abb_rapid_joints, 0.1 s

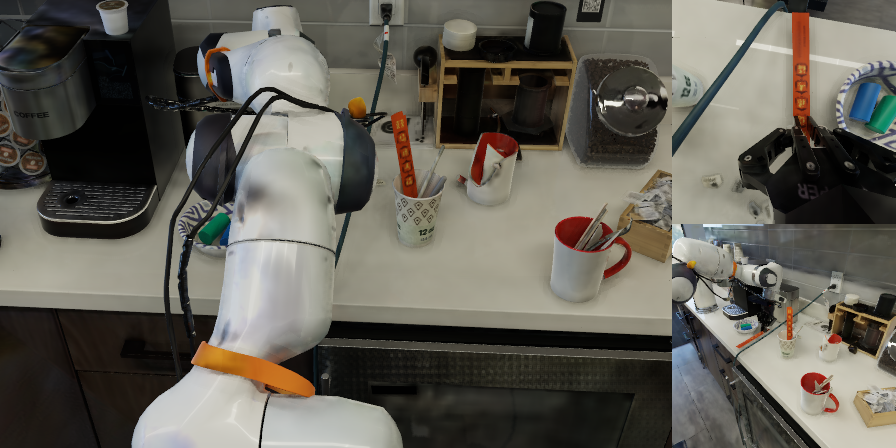R joints 2 51 11 -59 -11 90 0, 670 91 37, -34 -9 -94, -21 98 -2, 17. Camera -465 -130 901, 78 10 -62, 11 -99 -2
MoveAbsJ [2.2,51.2,11.2,-59.2,-10.9,90.3,-0.1], vmax, fine, tool0;
g_MoveTo 17.4;

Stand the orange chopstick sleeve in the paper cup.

MoveAbsJ [-5.8,33.0,14.1,-77.4,-4.2,98.2,-5.6], vmax, fine, tool0;
g_MoveTo 0.0;
